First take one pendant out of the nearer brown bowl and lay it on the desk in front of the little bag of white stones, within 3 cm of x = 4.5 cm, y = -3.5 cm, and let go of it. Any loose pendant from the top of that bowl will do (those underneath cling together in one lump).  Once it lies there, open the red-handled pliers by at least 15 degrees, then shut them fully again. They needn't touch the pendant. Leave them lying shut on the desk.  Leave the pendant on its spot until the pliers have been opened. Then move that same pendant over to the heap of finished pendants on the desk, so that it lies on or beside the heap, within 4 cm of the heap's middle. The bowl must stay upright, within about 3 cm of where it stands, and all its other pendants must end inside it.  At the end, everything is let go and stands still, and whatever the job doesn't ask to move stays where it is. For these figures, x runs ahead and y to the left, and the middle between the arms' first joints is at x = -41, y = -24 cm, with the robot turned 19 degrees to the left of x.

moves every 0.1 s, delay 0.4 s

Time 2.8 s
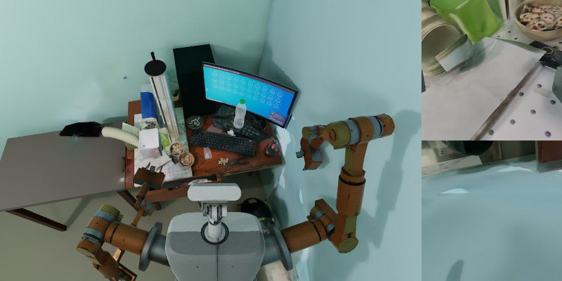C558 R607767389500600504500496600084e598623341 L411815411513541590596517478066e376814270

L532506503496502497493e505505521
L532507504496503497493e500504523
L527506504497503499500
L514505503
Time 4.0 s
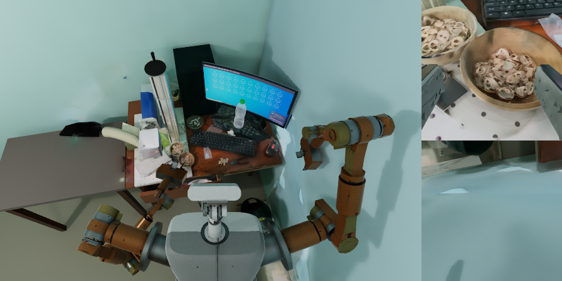C558 R607767389500600504500496600084e598623341 L444818415526548584595502469047e383819290

L500504501
L502504500
L502505500499500500500
L501504500e492499506
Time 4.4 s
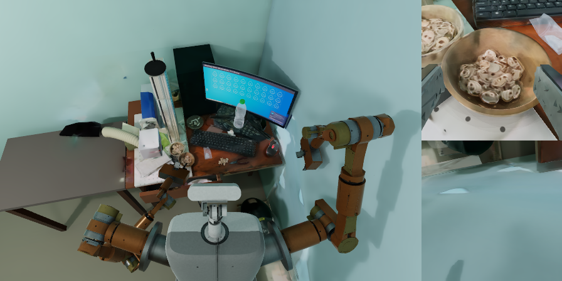C558 R607767389500600504500496600084e598623341 L448819416528548583595501468046e381819293

L499504499e491499505
L497503500
L496503499
L496503499
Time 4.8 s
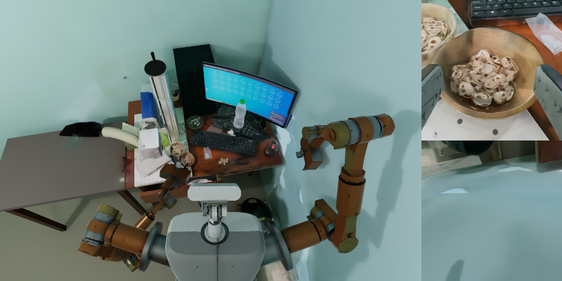C558 R607767389500600504500496600084e598623341 L450820416529549583594500467046e382819295

L497504499
L498502500
hold
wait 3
L502503508
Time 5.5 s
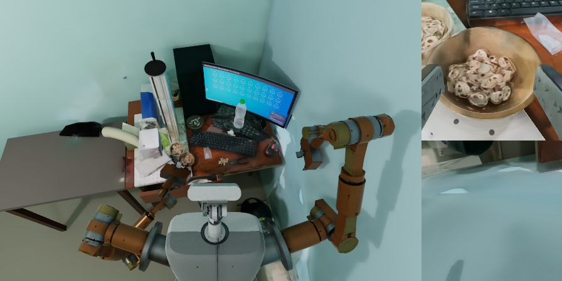C558 R607767389500600504500496600084e598623341 L450820416529549582594500467046e380819296

L504506515500499500500
L504506518500498500490
L504506519500498500490
L505506518500498500491
L504507516500498500493e500499517
L503504510e495499514
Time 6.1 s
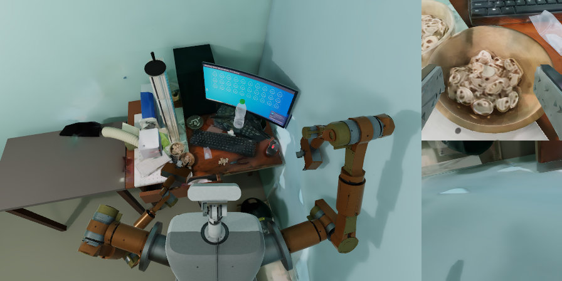C558 R607767389500600504500496600084e598623341 L450823420528549582595501468043e381819299

L501503508501499500493
L502505508500499500493
L502506508
L502504507
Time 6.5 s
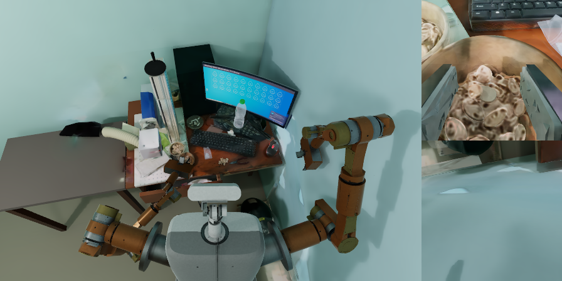C558 R607767389500600504500496600084e598623341 L452826427525550583596500471032e384820305

L501502504
L501502502500499500493e495499506
L501503503500499500493e494499507
L501504503
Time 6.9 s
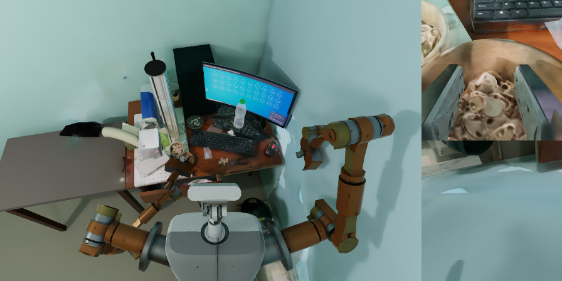C558 R607767389500600504500496600084e598623341 L453827430524550583596501472025e384819308

L500504503
L501503503
L501502501
L500500500
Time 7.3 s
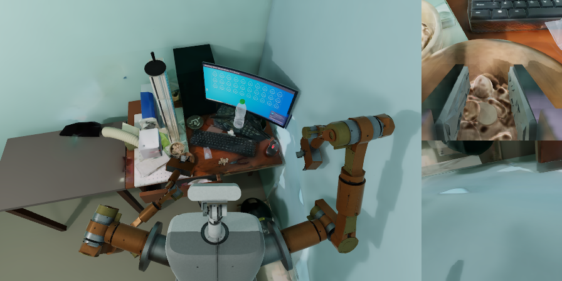C558 R607767389500600504500496600084e598623341 L454829431524550583596500472019e383819310

hold
hold
L499501502500500500493
L499502504500500500493
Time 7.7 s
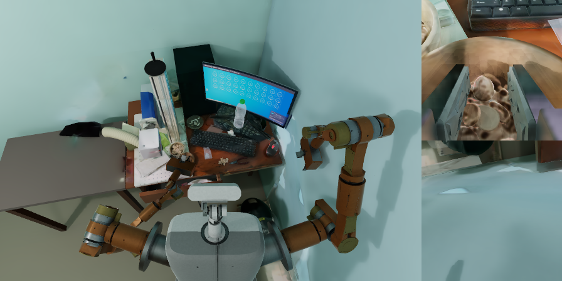C558 R607767389500600504500496600084e598623341 L454830432524550583596501472019e383819310

L499502504
L499502504
L500501502
hold
hold
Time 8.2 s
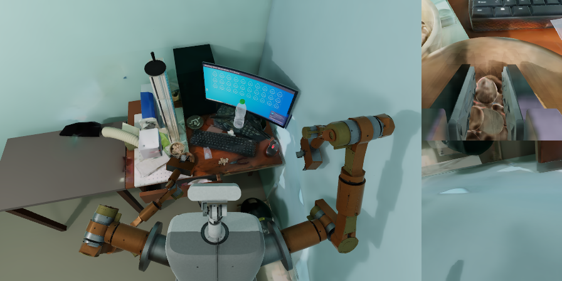C558 R607767389500600504500496600084e598623341 L453830433524550584596501472013e383819311

hold
L500501501
L500502502
L500503502
L501503502
L501502502
hold
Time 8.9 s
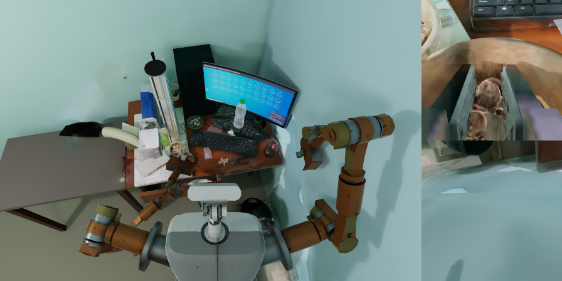C558 R607767389500600504500496600084e598623341 L453831434524550583596501472012e383819311

L500500500500500500494
L500500500500500500494e495499502
Le495499502
hold
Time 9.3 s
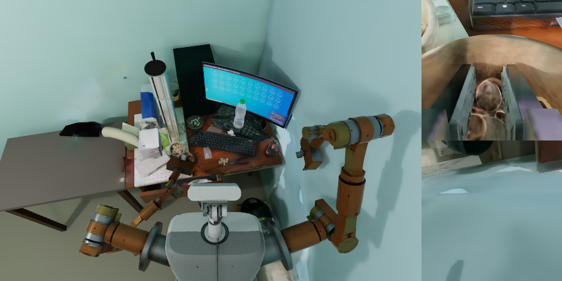C558 R607767389500600504500496600084e598623341 L453832434524550583596501472012e383819312

hold
L500500500500500500507
hold
hold
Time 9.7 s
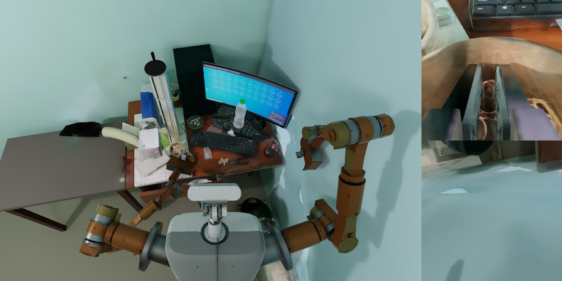C558 R607767389500600504500496600084e598623341 L453832434524549584596500472006e382819313

hold
L499497498
L499494497
L499489496
L499485496
L507479495499499500500
L516474494497498500500
L527480493496497500500
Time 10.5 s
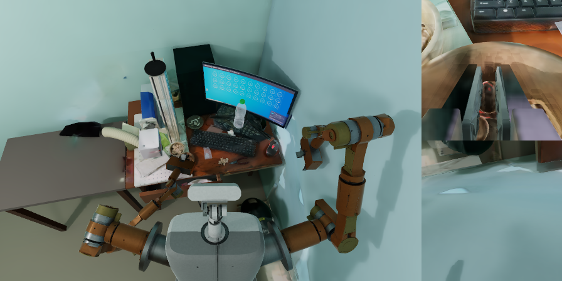C558 R607767389500600504500496600084e598623341 L453830434524550584596500473006e383819313

L533490492496497500500
L523496494e513498513
L521501494498499499500e507497513
L527506492497497501500
